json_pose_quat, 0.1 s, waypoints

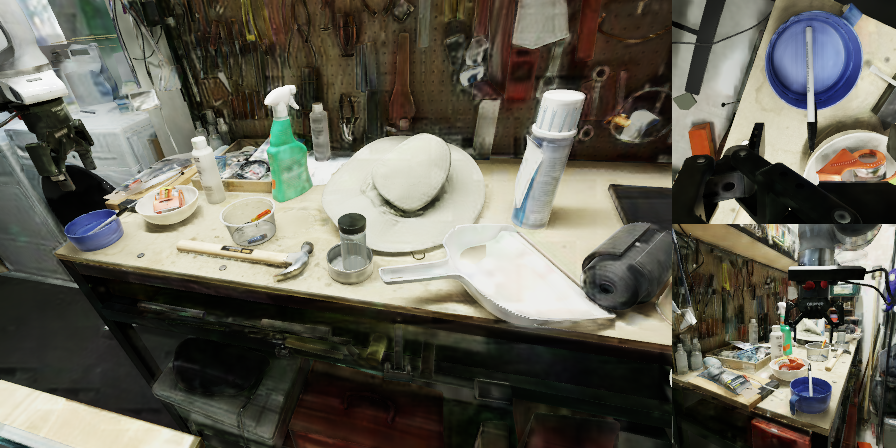R 438 89 154, 1 2 -100, 93 36 1, 88. Camera -23 -611 438, 78 26 -57, 27 -96 -8
{"arm": {"position": [0.438, 0.089, 0.154], "rotation": [0.002, -0.566, -0.824, -0.010], "gripper": 0.088}}

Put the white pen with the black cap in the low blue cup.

{"arm": {"position": [0.441, 0.093, 0.155], "rotation": [0.015, -0.563, -0.826, -0.012]}}
